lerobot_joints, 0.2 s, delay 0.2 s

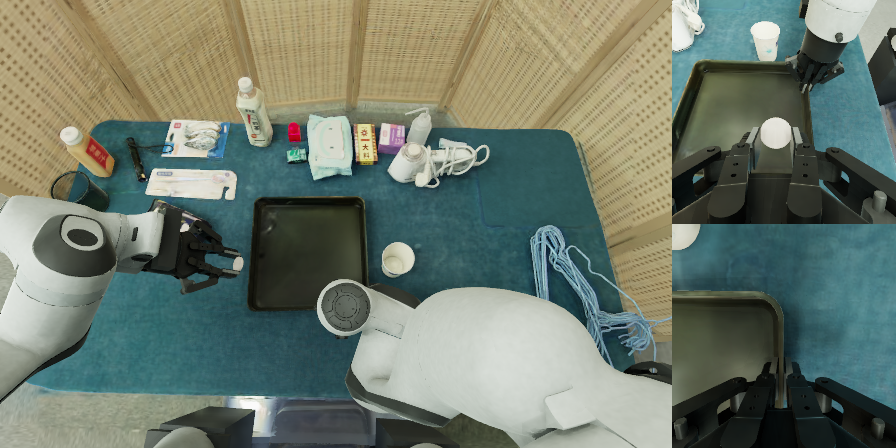R joints 6 12 16 -157 -53 173 114, 332 -50 30, 12 1 -99, -99 -9 -12, 4. L joints 8 -15 2 -155 -55 121 87, 379 166 209, 6 -71 -71, -100 -9 0, 26. Camera 217 -39 882, 35 1 -94, 6 -100 1
{"right_j1.pos": 5.7, "right_j2.pos": 12.2, "right_j3.pos": 16.1, "right_j4.pos": -157.4, "right_j5.pos": -53.1, "right_j6.pos": 173.4, "right_j7.pos": 113.5, "right_grip.pos": 5, "left_j1.pos": 7.7, "left_j2.pos": -15.4, "left_j3.pos": 1.6, "left_j4.pos": -155.5, "left_j5.pos": -54.7, "left_j6.pos": 120.8, "left_j7.pos": 86.7, "left_grip.pos": 31}

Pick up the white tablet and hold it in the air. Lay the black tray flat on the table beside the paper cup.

{"right_j1.pos": 5.9, "right_j2.pos": 11.9, "right_j3.pos": 16.1, "right_j4.pos": -157.8, "right_j5.pos": -52.8, "right_j6.pos": 173.4, "right_j7.pos": 113.4, "right_grip.pos": 4, "left_j1.pos": 7.7, "left_j2.pos": -15.4, "left_j3.pos": 1.6, "left_j4.pos": -155.5, "left_j5.pos": -54.7, "left_j6.pos": 120.8, "left_j7.pos": 86.7, "left_grip.pos": 0}
